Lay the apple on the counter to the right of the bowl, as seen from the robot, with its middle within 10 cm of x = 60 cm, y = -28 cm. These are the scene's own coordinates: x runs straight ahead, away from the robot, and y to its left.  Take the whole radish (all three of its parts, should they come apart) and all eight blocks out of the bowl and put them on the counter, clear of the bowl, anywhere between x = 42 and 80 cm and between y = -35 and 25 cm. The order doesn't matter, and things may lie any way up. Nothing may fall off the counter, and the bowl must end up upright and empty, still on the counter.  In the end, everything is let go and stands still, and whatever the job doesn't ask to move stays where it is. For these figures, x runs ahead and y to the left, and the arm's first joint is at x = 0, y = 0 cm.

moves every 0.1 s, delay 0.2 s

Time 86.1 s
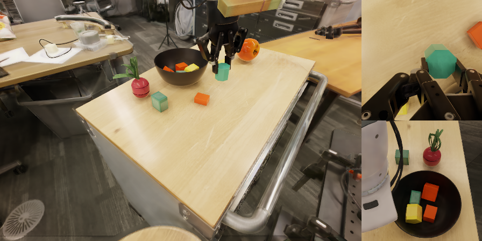C545 R529567361510599489409505459037e603451295

R506514495501497503490
R504510496501498503490
R503510498502499503490
R503511499502499502490
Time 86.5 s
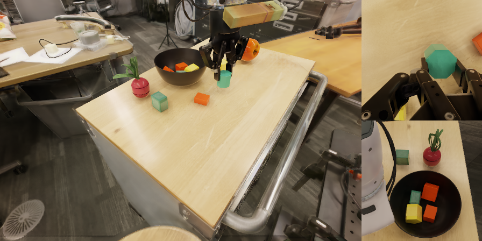C545 R530571360509599489411503455037e603451295

R502512499
R502513499
R502512499
R502510499
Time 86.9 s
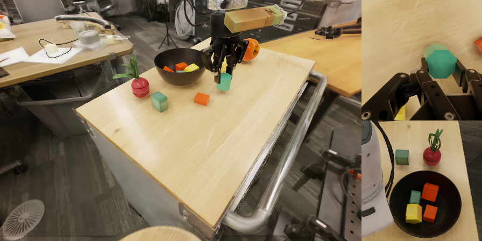C545 R531574360508599489411502454037e603451295

R502507499
R502504500502499502520
R502503500502499502520
R502503500502500502520
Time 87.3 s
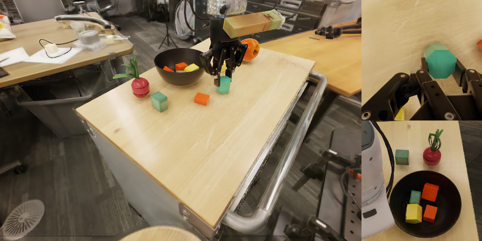C545 R531576359509599489411502454037e602452296

R503502499501500502513
R503501498
R503499498
R502497498
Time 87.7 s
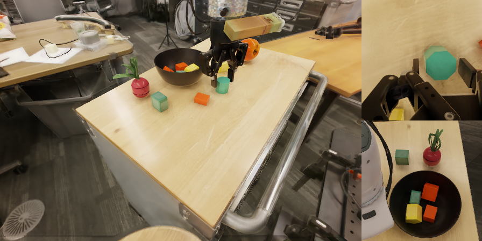C545 R531577360507599490411502454057e603452296

R501496498
R500496498
R500498499
hold
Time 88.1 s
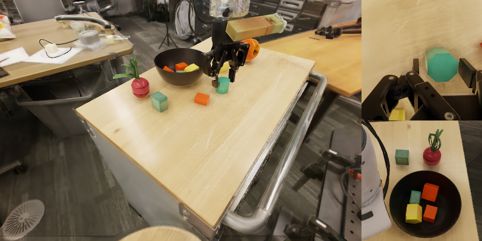C545 R531577360506599490411501454057e603451296

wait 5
R498488502
R496474504501500500500
R488454510502499501500
R482437516503498502500
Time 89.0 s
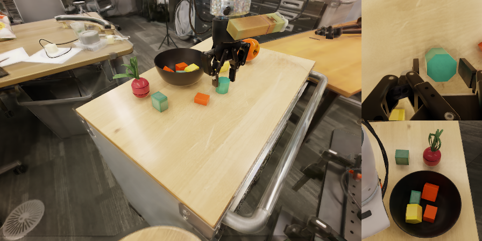C545 R531576359506599490411501454057e604451295

R474443522503498501500
R469457527503498501500
R465474530503498500500
R472490525
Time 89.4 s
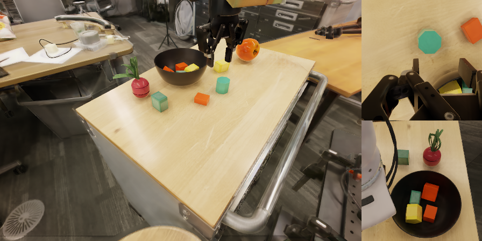C545 R526560364502600493412499453057e606449293

R470502528
R467509532501498498500
R462512536502498498500
R467511531502498498500
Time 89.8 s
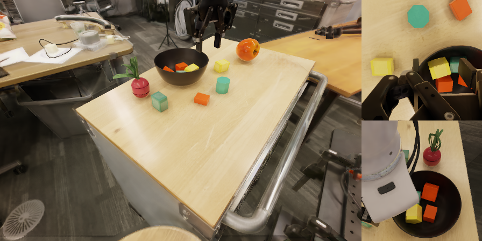C545 R518555370500600496412498452057e603452296

R469511529502498498500
R472510526502498497500
R475508524502498497500
R478507522502499497500
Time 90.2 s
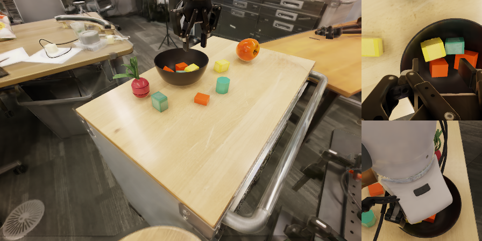C545 R509557377498600497413497451057e596458302

R481507519502499497500
R485506516502499497500
R489508512502499497500
R492509509502499496500
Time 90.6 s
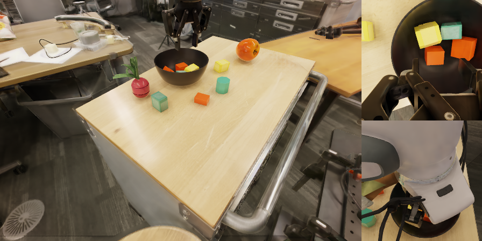C545 R504559382497600498413496450057e592462305

R494511507502499496500
R495512507502499496500
R495513507502499496500
R496510507502499497500
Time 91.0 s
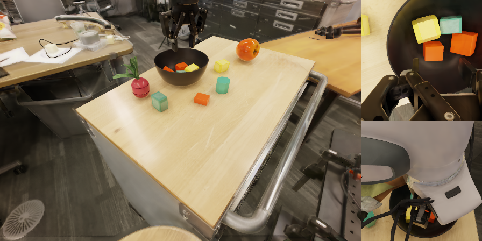C545 R502560384497600498413496450057e591464307

R496508506502499497500
R496505506503499497500
R496504506503499497500
R496503506503499497500
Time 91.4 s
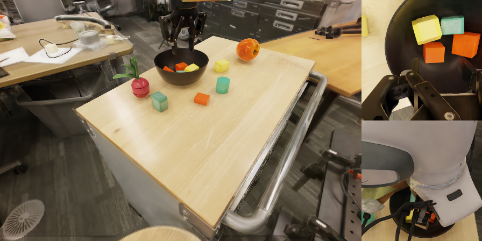C545 R502563384497600497413496450057e590466308

R496504506503499497500
R497504505502499497500
R498503503
R499502501
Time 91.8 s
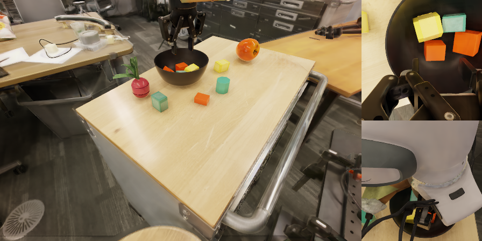C545 R501563385498600499414498449057e589466308

hold
R502498500
R502498499
R502498499
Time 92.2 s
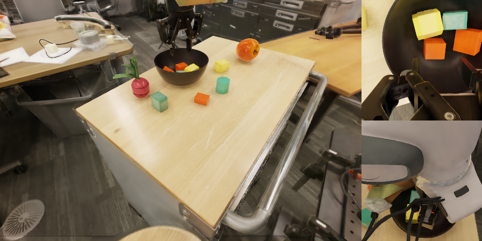C545 R500564385500600499414500448057e588468309

R502499499
R502500499
hold
hold
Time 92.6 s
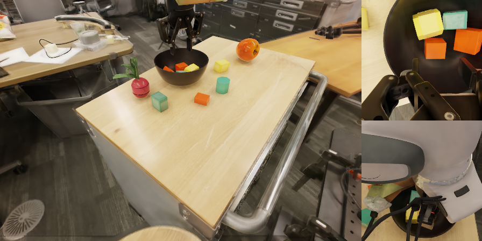C545 R500564386500600499414500449057e588468309

hold
hold
hold
hold
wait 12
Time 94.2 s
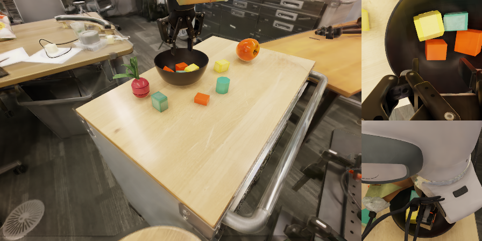C545 R501563385501600499414500449057e588467308

hold
R497507500
R496513500
R496519500
R495523501
R495520502
R495519503
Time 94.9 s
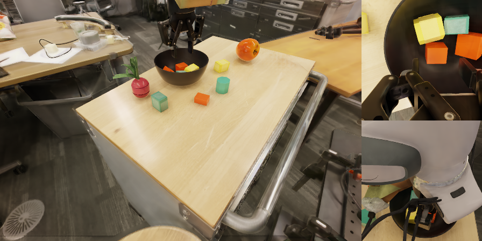C545 R501566384501600499414500449057e588467308

R495517504
R495516504
R495515504
R496515503
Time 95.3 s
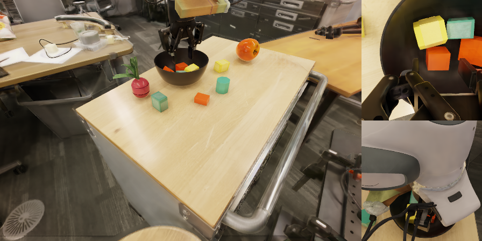C545 R501570384501600499414500449057e587468309

R496514502
R497514502
R497512502
R496510503
